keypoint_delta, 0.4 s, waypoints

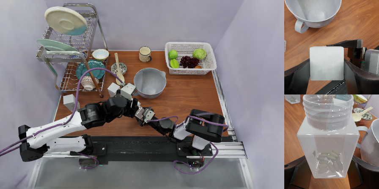R -14 840 348, -80 1 59, 57 -26 78, 57. L -43 715 336, 52 52 68, 83 -12 -55, 57. Camera 965, 1 88 48, 100 -1 0

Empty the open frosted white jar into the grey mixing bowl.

R513501527510487502456520445 L468500493463512518530503473
